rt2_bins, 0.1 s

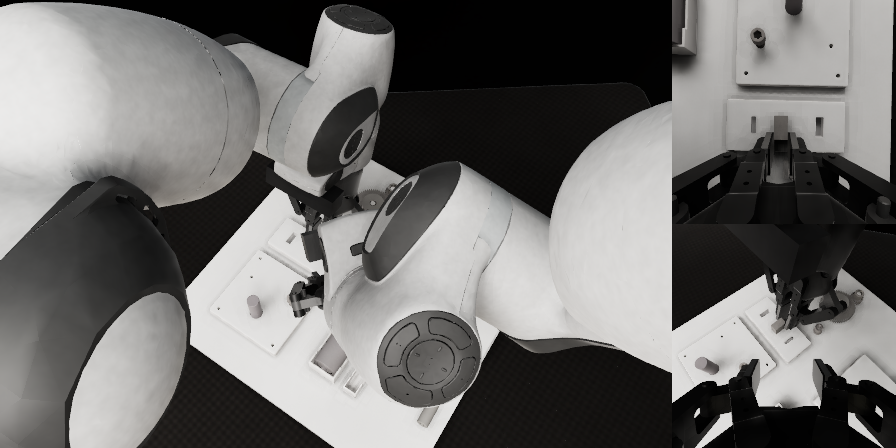R 460 -6 120, 57 16 -81, 27 -96 0, 48. L 564 18 37, -20 14 -97, 56 83 0, 14. Camera 156 5 771, 50 -1 -87, -2 -100 0

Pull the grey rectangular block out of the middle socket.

0 128 128 128 128 128 128 112 128 128 128 128 128 128 255
